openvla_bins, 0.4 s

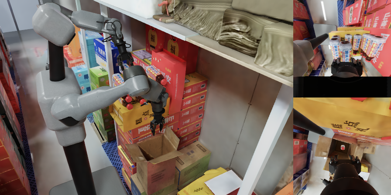R 68 225 1377, 0 83 56, 74 -38 56, 62. L -112 -162 1362, 27 93 25, 86 -35 38, 56. Camera 1428, 0 -83 -55

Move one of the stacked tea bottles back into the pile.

128 128 128 128 128 128 177 135 139 141 128 128 128 109
